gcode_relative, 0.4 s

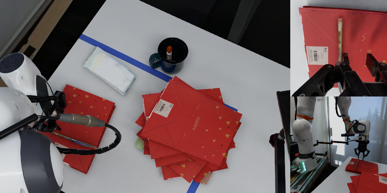R 444 137 78, -7 -17 -98, 97 -26 -3, 36. Camera 50 -183 1251, 40 5 -91, 12 -99 0

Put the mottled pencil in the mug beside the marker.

G91 G1 X-10.2 Y8.7 Z-3.1 A-0.6 B0.0 C1.1 S35.6
